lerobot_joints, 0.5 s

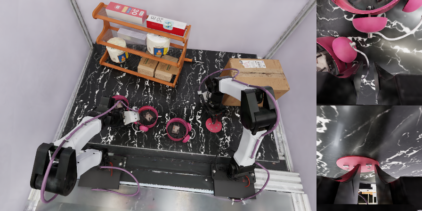R joints 16 116 73 -59 3 -14, 266 -248 15, -19 -10 -98, 50 -86 -1, 25. L joints -8 63 24 -26 21 64, 210 248 29, 34 -41 -85, -93 -28 -23, 23. Camera -114 46 882, 45 2 -89, 7 -100 1
{"right_j1.pos": 15.6, "right_j2.pos": 116.4, "right_j3.pos": 73.0, "right_j4.pos": -59.2, "right_j5.pos": 2.7, "right_j6.pos": -14.4, "right_grip.pos": 28, "left_j1.pos": -7.8, "left_j2.pos": 63.3, "left_j3.pos": 23.6, "left_j4.pos": -26.0, "left_j5.pos": 20.9, "left_j6.pos": 64.4, "left_grip.pos": 26}

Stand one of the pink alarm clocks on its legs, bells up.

{"right_j1.pos": 15.7, "right_j2.pos": 117.9, "right_j3.pos": 76.9, "right_j4.pos": -61.8, "right_j5.pos": 2.8, "right_j6.pos": -14.2, "right_grip.pos": 27, "left_j1.pos": -7.7, "left_j2.pos": 63.4, "left_j3.pos": 23.6, "left_j4.pos": -26.1, "left_j5.pos": 20.9, "left_j6.pos": 64.5, "left_grip.pos": 0}
